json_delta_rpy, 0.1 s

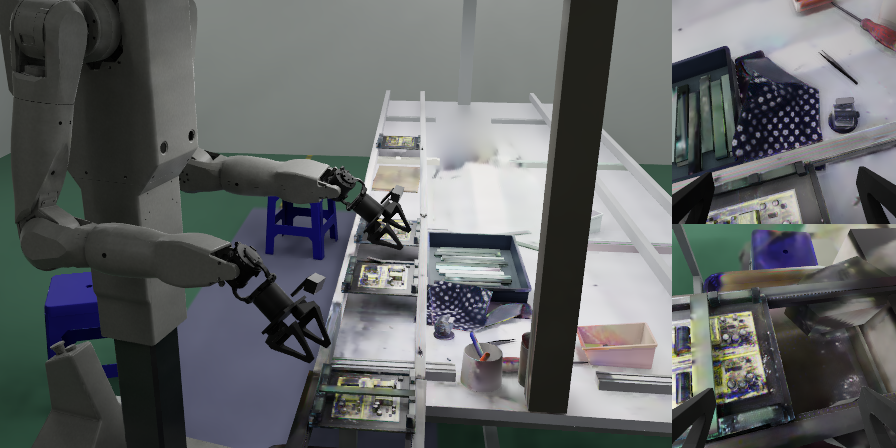R 592 -305 222, 77 -9 -64, 1 -99 15, 89. L 592 302 224, 78 12 -62, 1 -98 -18, 89. Base. Head 0 51. Camera 1051 -1457 921, -32 88 -34, 94 34 0

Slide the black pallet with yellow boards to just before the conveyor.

{"left": {"grip": 1.00}, "base": {"forward": 5.0, "left": -1.1, "turn_left": -0.2}}
